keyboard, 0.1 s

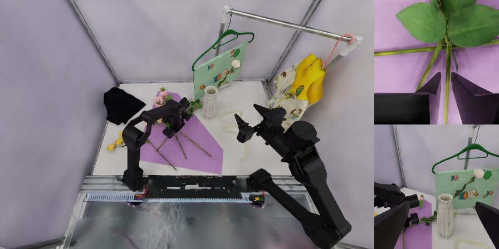R 206 464 313, -48 11 87, 87 1 49, 86. L -85 826 425, -1 100 -2, 64 3 77, 13. Camera 855, -3 87 49, 100 3 0

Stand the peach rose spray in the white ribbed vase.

L> f2
